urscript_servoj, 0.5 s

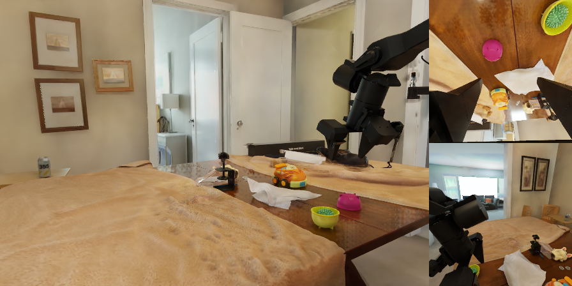R joints -35 80 65 -51 0 -178, 267 -187 148, 33 -23 -92, 59 80 1, 83. Camera 112 556 260, 61 -79 -11, -79 -61 -2
servoj([-0.6100, 1.4020, 1.1328, -0.8891, 0.0027, -3.1130])
rq_move(10)

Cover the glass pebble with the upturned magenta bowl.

halt
